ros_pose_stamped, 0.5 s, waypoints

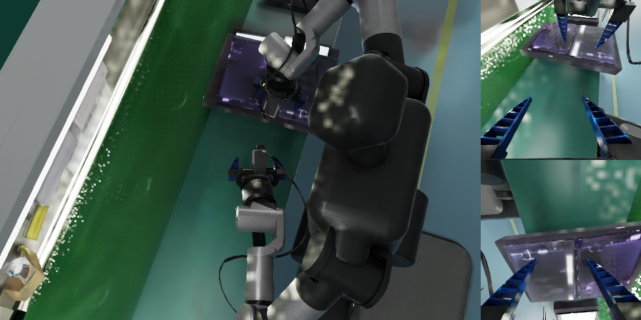R 249 -322 122, 1 -7 -100, 100 -7 1, 101. L 259 -108 115, 26 -78 -57, -95 -32 -1, 102. Camera 128 462 1561, 11 -36 -93, -95 -30 0
right_pose: {position: {x: 0.2490, y: -0.3218, z: 0.1220}, orientation: {x: 0.732, y: 0.680, z: -0.021, w: 0.027}}
right_gripper: {position: 0.1011}
left_pose: {position: {x: 0.2590, y: -0.1084, z: 0.1148}, orientation: {x: 0.718, y: -0.518, z: 0.378, w: 0.269}}
left_gripper: {position: 0.1016}

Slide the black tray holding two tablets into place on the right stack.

right_pose: {position: {x: 0.2635, y: -0.3011, z: 0.1173}, orientation: {x: 0.709, y: 0.704, z: -0.031, w: 0.037}}
right_gripper: {position: 0.1022}
left_pose: {position: {x: 0.2586, y: -0.0903, z: 0.1152}, orientation: {x: 0.726, y: -0.514, z: 0.376, w: 0.261}}
left_gripper: {position: 0.1022}
